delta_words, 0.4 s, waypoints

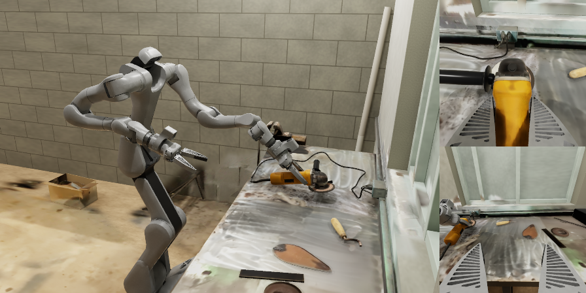R -86 644 1535, 89 35 -30, -33 2 -94, 119. L 424 810 1752, 69 70 -17, -24 0 -97, 74. Camera 911, 0 34 94, 100 0 0

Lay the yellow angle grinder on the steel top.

L right 36 away 154 ccw 20 tipleft 1 close 40
